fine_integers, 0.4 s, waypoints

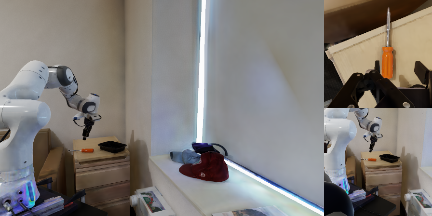R 659 374 112, -2 29 -96, 86 49 14, 64. Camera -380 -812 525, 88 45 -12, 46 -89 2
65883,37371,11191,-14645,-25706,-3725,6419

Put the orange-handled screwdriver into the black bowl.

66185,35594,10560,-14776,-25523,-3345,6493
